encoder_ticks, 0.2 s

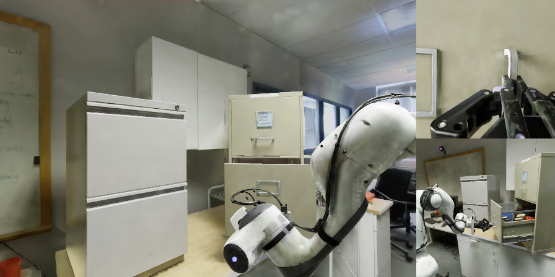R joints -5 0 19 -137 -96 101 45, 562 -121 220, 42 -90 -8, -6 6 -100, 11. Camera 55 511 525, 82 -57 1, -57 -82 -1
1986,2053,2261,492,955,3197,2557,11

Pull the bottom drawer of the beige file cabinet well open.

2040,1987,2312,421,1038,3156,2569,0
